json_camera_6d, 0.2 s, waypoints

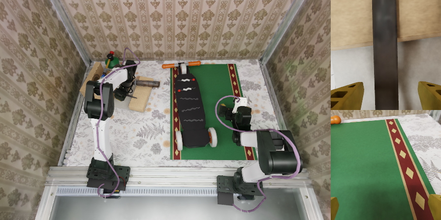R 354 -17 980, 12 -57 81, 99 10 -8, 93. L -250 -97 1091, -34 32 88, 34 -83 44, 55. Camera 938, -3 -49 -87
{"right": {"position": [0.354, -0.017, 0.980], "rotation": [0.035, -0.815, -0.578, 0.992, 0.097, -0.077], "gripper": 0.093}, "left": {"position": [-0.250, -0.097, 1.091], "rotation": [-0.875, -0.450, -0.177, 0.339, -0.832, 0.439], "gripper": 0.055}}

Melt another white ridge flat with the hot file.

{"right": {"position": [0.355, -0.017, 0.980], "rotation": [0.036, -0.814, -0.579, 0.992, 0.098, -0.077], "gripper": 0.093}, "left": {"position": [-0.250, -0.091, 1.092], "rotation": [-0.875, -0.451, -0.176, 0.334, -0.826, 0.453], "gripper": 0.054}}
